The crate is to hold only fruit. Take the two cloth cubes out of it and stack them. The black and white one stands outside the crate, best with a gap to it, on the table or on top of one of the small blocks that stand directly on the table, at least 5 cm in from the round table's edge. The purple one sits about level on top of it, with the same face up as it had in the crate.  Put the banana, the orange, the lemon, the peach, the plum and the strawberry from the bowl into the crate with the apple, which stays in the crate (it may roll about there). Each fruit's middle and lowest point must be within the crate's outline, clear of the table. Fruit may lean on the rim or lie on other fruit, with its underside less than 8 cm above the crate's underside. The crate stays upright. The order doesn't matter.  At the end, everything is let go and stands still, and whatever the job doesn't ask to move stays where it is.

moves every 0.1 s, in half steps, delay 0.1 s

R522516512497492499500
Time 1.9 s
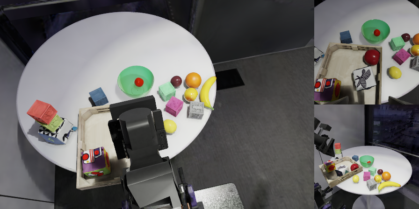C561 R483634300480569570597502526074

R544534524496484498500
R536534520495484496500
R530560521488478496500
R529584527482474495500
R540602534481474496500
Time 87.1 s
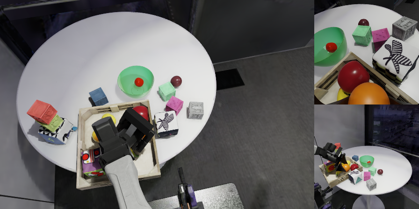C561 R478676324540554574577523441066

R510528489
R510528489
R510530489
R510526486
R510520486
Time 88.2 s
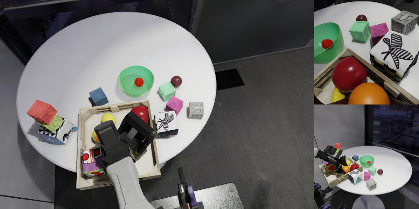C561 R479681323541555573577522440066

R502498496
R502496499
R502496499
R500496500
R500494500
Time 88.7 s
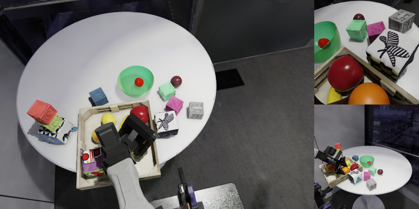C561 R479682322542554572576522439066

R500494500
R500494500
R500494500
R500494500
R500494500
R501494502503500501514
R501494502503500501508
R498494501501500502506
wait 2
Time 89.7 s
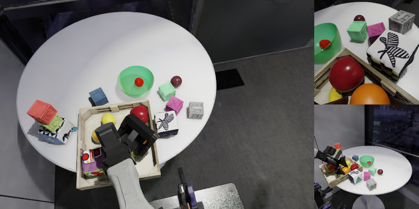C561 R479681322542554573576523439074

hold
R501466502497498499500
R501430502
R498384520501496502500
R495352536507494507500
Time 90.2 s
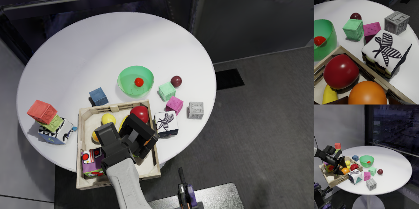C561 R481676319544557570577517438074

R502350548507490507495
R517362553503490505495
R533390571497490502500
R542412585496488500500
R544462593493488500500
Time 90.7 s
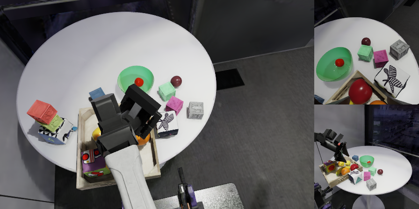C561 R485645331540555574577524440069

R543512586486486497500
R536538579483484496500
R535546577483484496500
R536544579487486499500
R536544579492488498500
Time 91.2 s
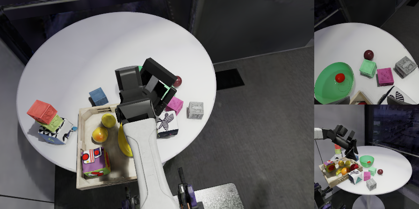C561 R495647345538559571579519442069

R536550579493488500500
R536558579493488500500
R536562576493488500500
R537566574492488498500
R536568572492488498500
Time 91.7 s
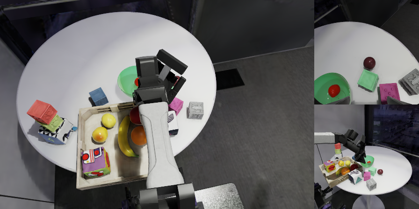C561 R503656358536561571581518444069

R532566570493488500500
R523552552494490499500
R521548544496492500500
R517542541497492499500
R518542543497492499500
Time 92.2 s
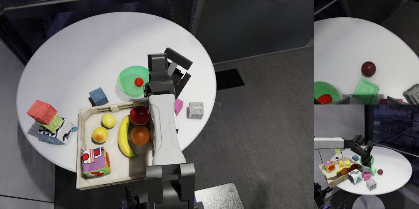C561 R508663367533563571583517446069

R519546538496494500500
R518544531496494500500
R515542528496494500500
R514538526497494499500
R514536526
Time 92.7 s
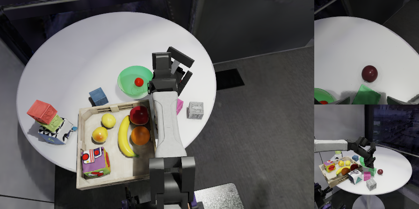C561 R510667370532563571583517447069

R516538525
R516538525
R514534522
R512530519
R508526516
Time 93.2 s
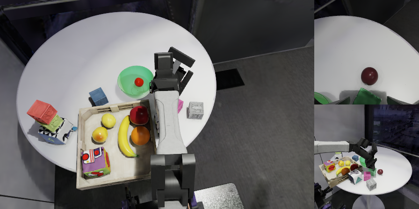C561 R511669372532563571584516448069

R508524516
R510524515
R510526515
R508526509
R505518504
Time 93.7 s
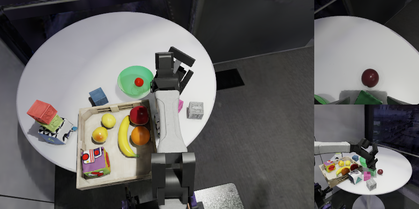C561 R512671373531564571584516448069

R500506504
R498496504
R499492503
hold
hold
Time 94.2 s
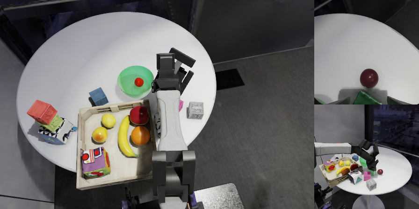C561 R512672374531564571585516449069

hold
R510514512
R520530528
R524546534
R524556530
R515552524494500499500
R508536521
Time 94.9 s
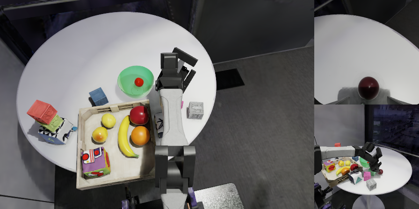C561 R516679381531563571584516448069

R505524516
R506520513
R507522507
R507522503
R507524500
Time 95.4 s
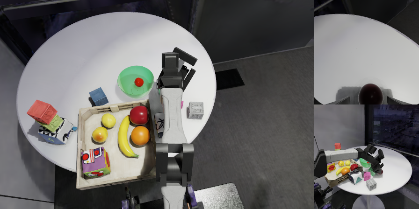C561 R516682384531563572585516449069

R507524503
R508524505
R507524503
R503520498
R502516496
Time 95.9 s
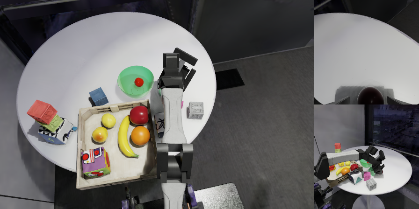C561 R517684386531563571585516449069

R501512494
R501512494
R501514494
R501514494
R502512496
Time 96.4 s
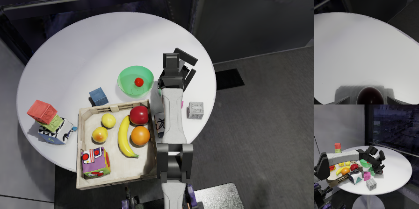C561 R517684386531563571585516449069

R502508496
hold
hold
hold
hold
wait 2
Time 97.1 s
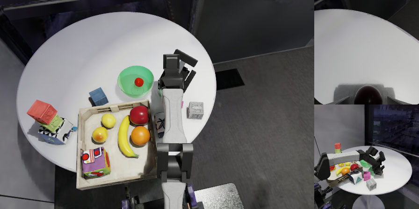C561 R517686385531564570584515449069

R500494500
R499490503
R499490503
R499488503
R499490503503500501494
R499490503503500501494
R499490503501500502488
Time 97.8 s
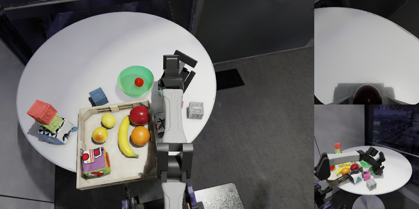C561 R517687385531565570585515449059

R499490503501500502488
R500492504503500501488
R500512500500500500488
R501520497496500500494
R501520490493500500488
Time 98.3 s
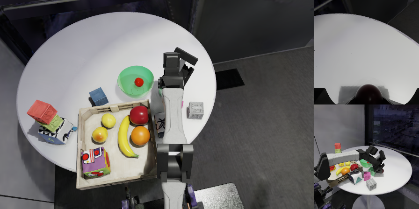C561 R517685385531564571585516449045

R501504497498500501488
R501502502500500500494
R501502502500502500488
R501502502502502499494
R501502502500500500494
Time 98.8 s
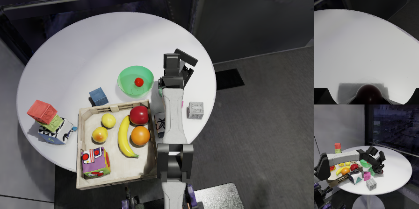C561 R517685385530564570585516449044

R502486499505500497494
R501464497510500494504
R500436493515502490500
R501406490519502488500
R497376492520500487500
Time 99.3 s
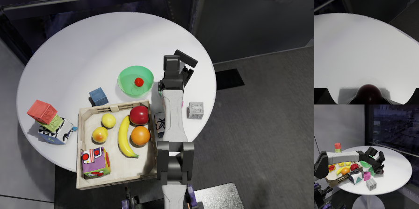C561 R518685386532560573585517449044

R497352492523500488500
R491332486520500490500
R485328476515500493500
R469328455508496495500
R468354468514494496500
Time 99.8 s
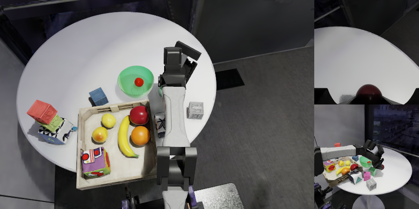C561 R519667382535558574585514449044

R458346456512490497500
R453368440503484498500
R448388429497480499500
R442396428497474499500
R453422444500480500500
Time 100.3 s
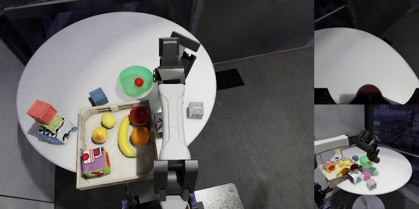C561 R513650372529560574589512455044

R450444439496478500500
R448464429488476500500
R441470414484472501500
R449462438493478500500
R448458436496476500500
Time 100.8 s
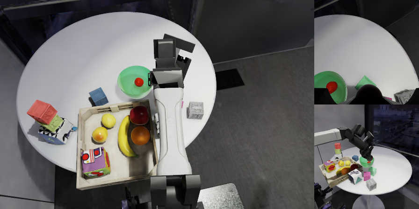C561 R506647360520567571593509465044

R447464424493476500500
R443474410488472500500
R453472433493478500500
R453474433494478502500
R453484426491476501500
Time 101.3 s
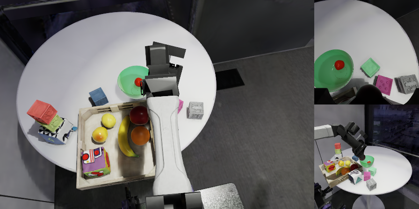C561 R499646348512573567597507476044

R448492410487474501500
R456484433493478500500
R453484433494478502500
R453492426491476501500
R449502409487474501500
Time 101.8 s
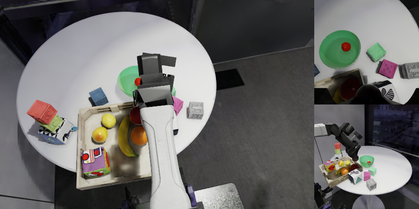C561 R493649335505580560599505486044

R460494433494478502500
R460496433492478503500
R458502427489476502500
R452512412487474501500
R458502434491478501500
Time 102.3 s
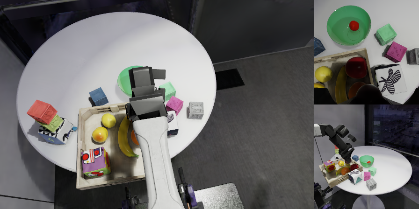C561 R486653323497586551600504498044

R461504435491478501500
R462512429491478501500
R458522415487474501500
R464510435492480503500
R466512439492480503500
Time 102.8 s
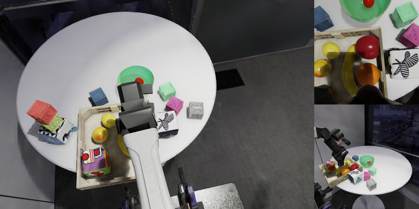C561 R479659311491591541599505510044

R467522433489478502500
R460532421485474502500
R467520440490478504500
R470524445496484505500
R473532446500488504500
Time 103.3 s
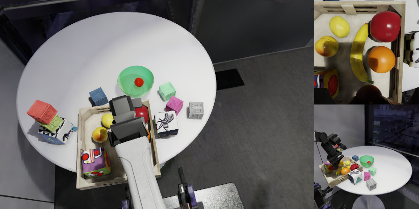C561 R474667301487594531598507520044

R471540440499488503500
R476526454499492503500
R482524469
R487522480505500504500
R491524478
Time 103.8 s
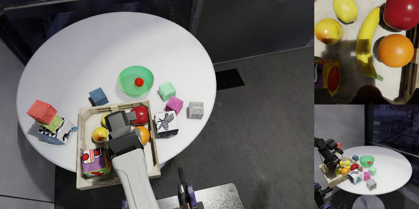C561 R471676295486594529597507525044

R491522478
R491512482
R492508484
R493506488
R493506488
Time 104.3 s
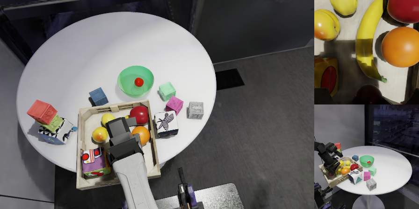C561 R471681293486595529597507525044

R494508490
R494510487
R494508487
R494504487
R494500487
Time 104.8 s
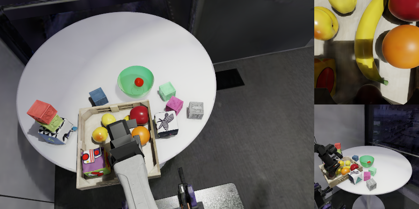C561 R471684293485594530597508525044

R495498489
R494496490
R494496490
R494496490
R495494492
R497492495
R499492498
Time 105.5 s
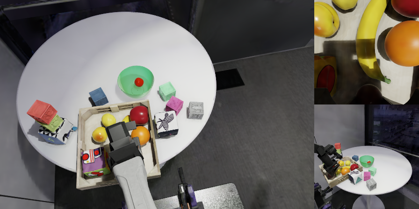C561 R470684292485594530597508525044

hold
hold
hold
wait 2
R500500500500500500514
R500500500500500500514
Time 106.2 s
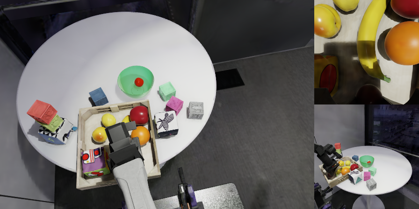C561 R470683291484594530597508525048

R500500500500500500509
hold
hold
hold
hold
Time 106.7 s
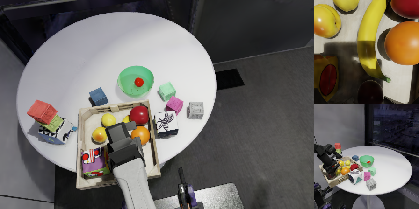C561 R470683291484594530597508525057

R499460503
R500420504
R498376523510504501500
R492346550524506504500
R498346565532516501495
R506358577537524498495
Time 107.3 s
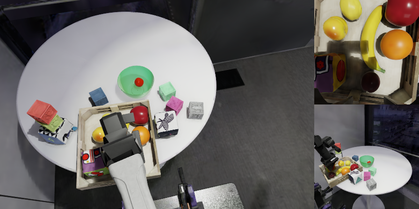C561 R470663294485593533597507523055

R516382596539530494500
R524402613538532493500
R527446613530530491500
R530482607521528492500
R533498605518528491500
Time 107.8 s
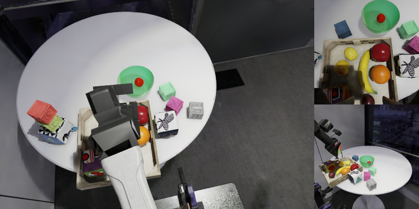C561 R470644312493582557600502509052

R529500579513522494500
R526502578515520493500
R526506586517520494500
R528512601520524494500
R528518574513520494500
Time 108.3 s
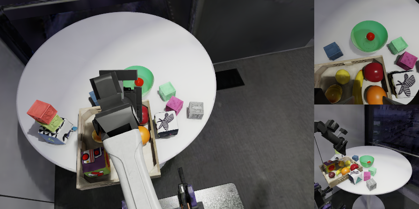C561 R472644328501573568600500498052

R530524573513520494500
R528526582516522495500
R532536591517524494500
R531542568507520493500
R530544566507520493500
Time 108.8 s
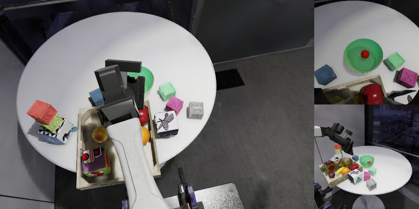C561 R474648342509564576599500488052

R528542574513522494500
R529546583517522494500
R532546565510520494500
R533548552501516494500
R530546547498512494500
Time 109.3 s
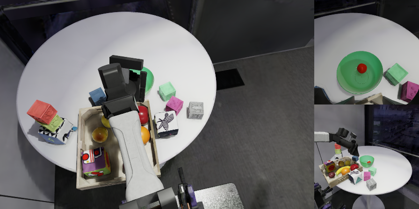C561 R476654354517556581598500480052

R526538552501510497500
R521530548501508497500
R520520542501506497500
R517516539
R518516536
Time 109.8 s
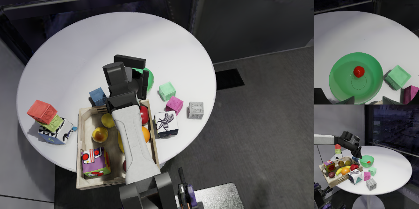C561 R477659360519556581597500477052

R520520535
R519524533
R519524533
R518520529
R515516524
